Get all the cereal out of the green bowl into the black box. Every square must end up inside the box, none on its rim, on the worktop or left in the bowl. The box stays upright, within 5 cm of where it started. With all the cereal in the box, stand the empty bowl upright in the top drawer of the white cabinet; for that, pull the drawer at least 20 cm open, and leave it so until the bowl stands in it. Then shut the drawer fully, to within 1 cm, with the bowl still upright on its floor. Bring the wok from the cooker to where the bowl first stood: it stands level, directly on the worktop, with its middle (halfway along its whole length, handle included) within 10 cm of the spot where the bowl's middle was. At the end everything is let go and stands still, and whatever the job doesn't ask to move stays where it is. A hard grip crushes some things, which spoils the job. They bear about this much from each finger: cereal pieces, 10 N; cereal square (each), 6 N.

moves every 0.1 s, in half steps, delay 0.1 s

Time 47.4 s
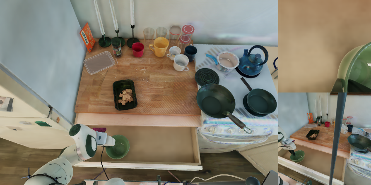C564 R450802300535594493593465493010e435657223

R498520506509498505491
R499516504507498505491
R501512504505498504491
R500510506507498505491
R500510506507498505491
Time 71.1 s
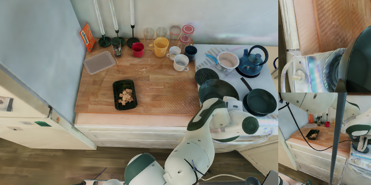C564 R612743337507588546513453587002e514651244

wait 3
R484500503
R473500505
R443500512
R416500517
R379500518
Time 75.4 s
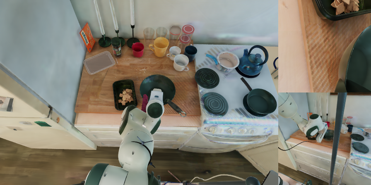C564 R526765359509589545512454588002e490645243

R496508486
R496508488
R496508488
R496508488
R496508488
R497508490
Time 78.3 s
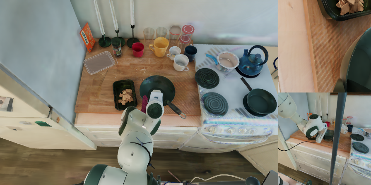C564 R525766357508590543511457589009e490645242

R504492512506504500500
R507488515507504498500
R507488515507504498500
R507488515507504498500
R507488515507504498527
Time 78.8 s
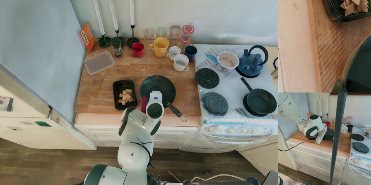C564 R525767356507591542511458590009e490645242

R505490515506504500527
R504492512506504500515
R503494510
R499496508
R498498506
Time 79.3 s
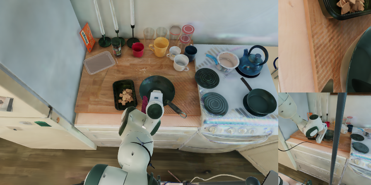C564 R526766357509589544511455589035e490645243

R496486499
R494474492
R494446476
R491422461
R489394441496494499500
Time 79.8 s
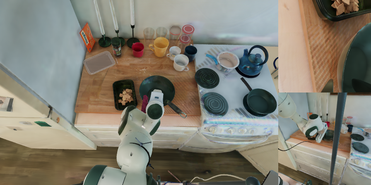C564 R526763358509589546515454587035e488645241

R488376421494494498500
R490380414494494498500
R491392412495494496500
R491422425494494498500
R490448437494494498500
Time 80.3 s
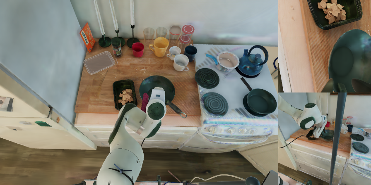C564 R526743351509588546515453587035e477642225

R491474452496494501500
R494492464496494501500
R496500471496494501500
R494504475494494500500
R495502477494494500500
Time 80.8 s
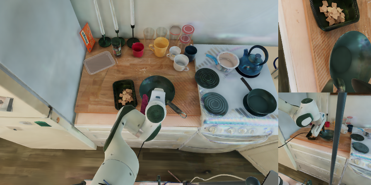C564 R525738346510588546515453587035e472643218

R495500477496494501500
R497498480496494499500
R499496485
R497498490
R497498497
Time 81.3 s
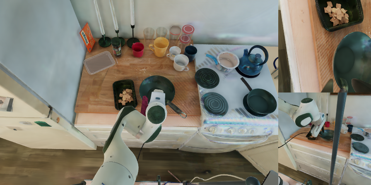C564 R525739344509589544512455588035e472643217

hold
hold
hold
hold
hold
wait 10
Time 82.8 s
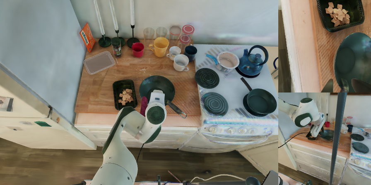C564 R524739343509589544512455589035e471643216

R503498503
R503498503
R501498503
hold
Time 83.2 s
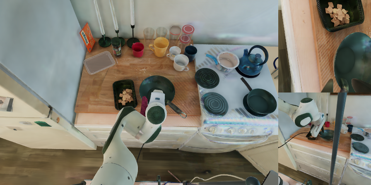C564 R524739343509589544512455589035e471643216

done
